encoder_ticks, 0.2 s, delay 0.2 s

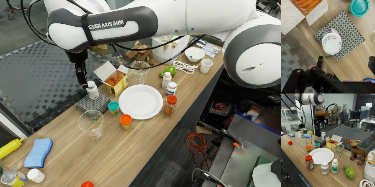R joints 6 52 15 -54 -11 105 -39, 760 192 187, 2 3 -100, -82 57 0, 75. Camera 285 415 644, 42 -51 -75, -77 -64 0
2112,2645,2223,1438,1920,3242,1610,75

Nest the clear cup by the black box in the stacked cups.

2183,2459,2192,1085,1951,3400,2094,58
